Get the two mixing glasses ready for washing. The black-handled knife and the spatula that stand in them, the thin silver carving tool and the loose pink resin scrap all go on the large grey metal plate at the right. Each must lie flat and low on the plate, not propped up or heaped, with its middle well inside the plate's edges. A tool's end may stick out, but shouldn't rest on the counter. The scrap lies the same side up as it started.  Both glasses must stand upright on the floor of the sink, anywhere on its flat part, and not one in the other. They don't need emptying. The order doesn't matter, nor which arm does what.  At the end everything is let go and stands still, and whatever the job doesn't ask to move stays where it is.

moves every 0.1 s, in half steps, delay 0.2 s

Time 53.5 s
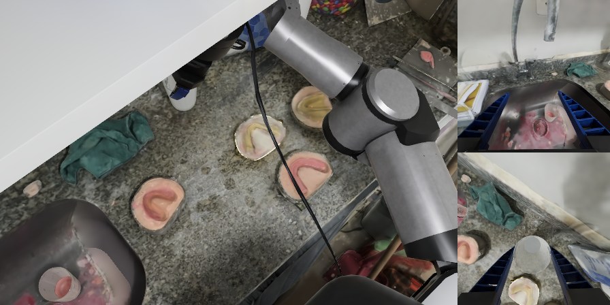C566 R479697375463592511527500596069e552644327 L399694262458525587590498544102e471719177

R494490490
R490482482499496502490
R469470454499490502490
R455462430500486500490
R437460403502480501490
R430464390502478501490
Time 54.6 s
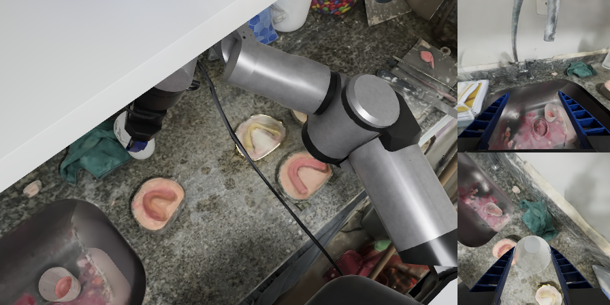C566 R458689341461592501505500600069e542641322 L399694262458525587590498544102e471719177

R430524382499474502490
R437536386499474502490
R443546392500474500490
R458568401501474498490
R469586410500474500490
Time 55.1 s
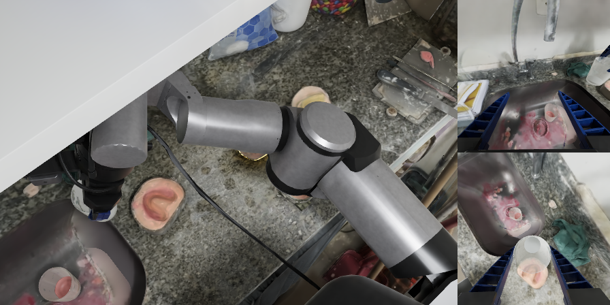C566 R441696312461592493482500598069e529647313 L399694262458525587590498544102e471719177

R494610431500474500490
R512624447501476498490
R515632455499482497490
R506632455498484499490e502582480
R487626455498490499490e484570456
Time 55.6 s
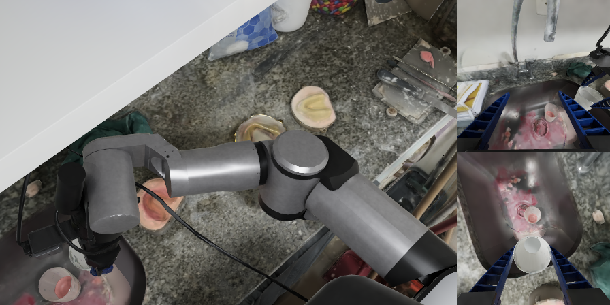C566 R436721294463592485461499592069e524660308 L399694262458525587590498544102e471719177

R468618451
R473592468
R487572483
R493542496
R499524497
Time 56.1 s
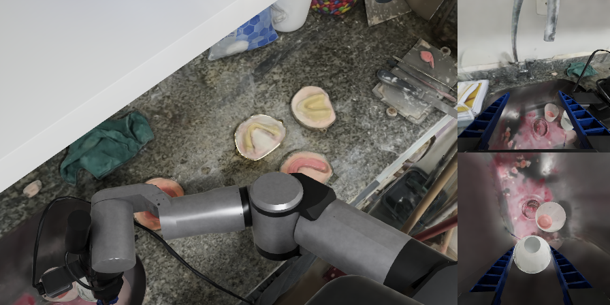C566 R432749284464592482456500590069e520673298 L399694262458525587590498544102e471719177

R500510500
R502504501
hold
hold
hold
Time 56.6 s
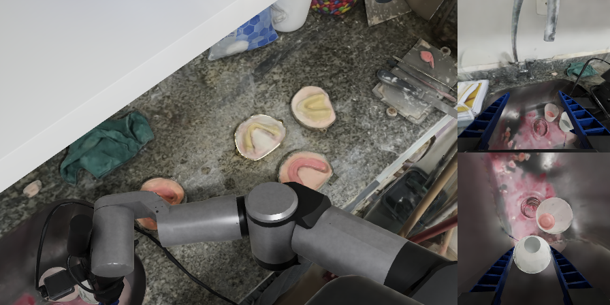C566 R431753283465592482456500590069e519675294 L399694262458525587590498544102e471719177

R499500502500498500518
R499500502500498500518
R498500499500500500513
hold
hold
hold
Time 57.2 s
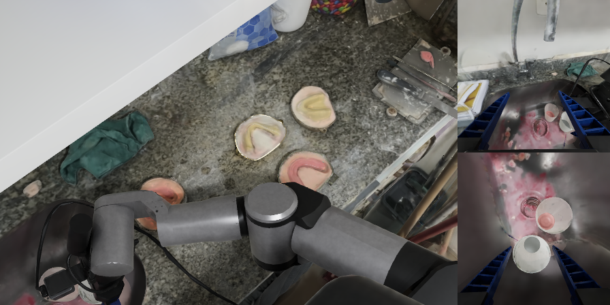C566 R431753284465592482456500590085e519675294 L399694262458525587590498544102e471719177

hold
R505484503
R509470505
R515432511
R520400514
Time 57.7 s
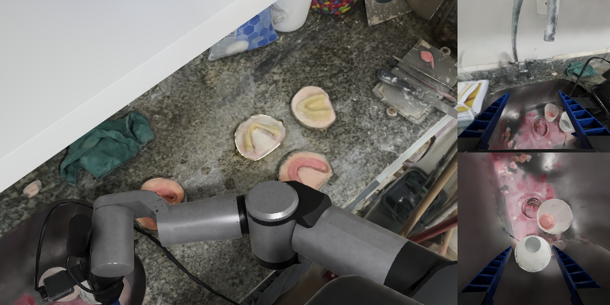C566 R432751283465592482455500589085e519674296 L399694262458525587590498544102e471719177

R510370511
R501360505
R496364502
R498376503
R498414503
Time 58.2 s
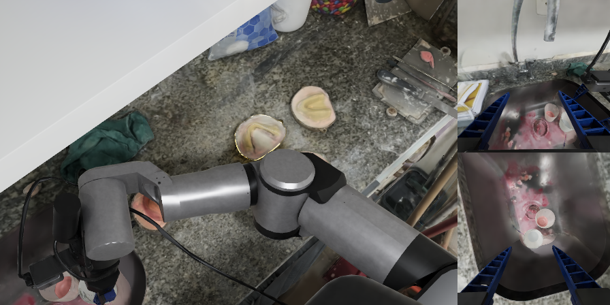C566 R435724285466592482455501589085e522663304 L399694262458525587590498544102e471719177

R498444503
R501476505
R500492504
R502500504
hold
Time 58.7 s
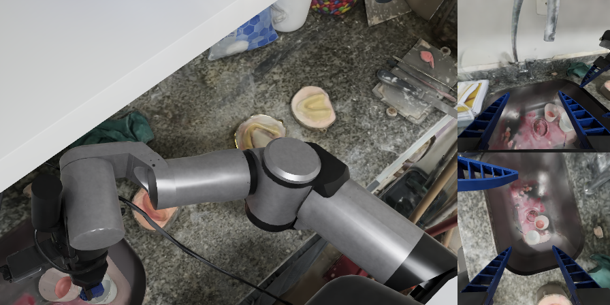C566 R434708285465592482455500589085e520654304 L399694262458525587590498544102e471719177

hold
hold
hold
hold
hold
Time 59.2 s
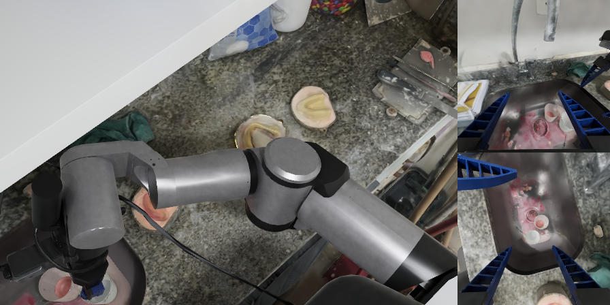C566 R434708285465592482455500589085e520654304 L399694262458525587590498544102e471719177

hold
hold
hold
hold
hold
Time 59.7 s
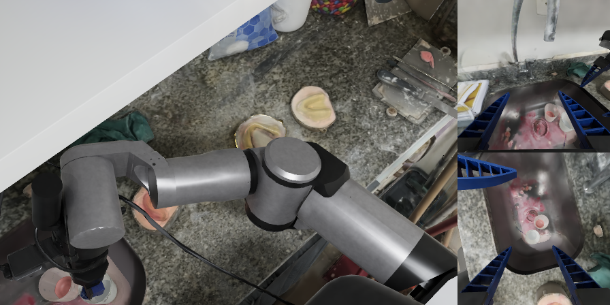C566 R434708285465592482455500589085e520654304 L399694262458525587590498544102e471719177

hold
hold
hold
hold
hold
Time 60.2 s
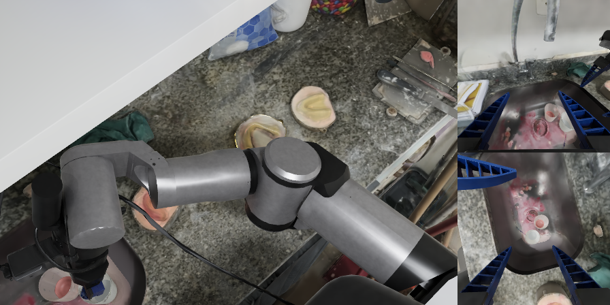C566 R434708285465592482455500589085e520654304 L399694262458525587590498544102e471719177

done
